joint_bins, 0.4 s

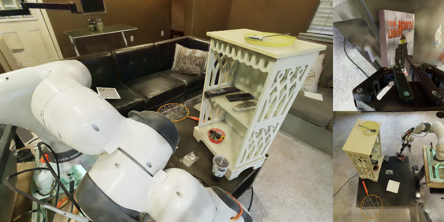R joints -71 87 19 -78 20 136 -54, 396 -323 57, 31 60 -74, 35 65 68, 14. Camera 82 -498 900, 42 70 -58, 85 -52 -1

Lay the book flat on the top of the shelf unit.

129 128 126 128 132 128 126 43
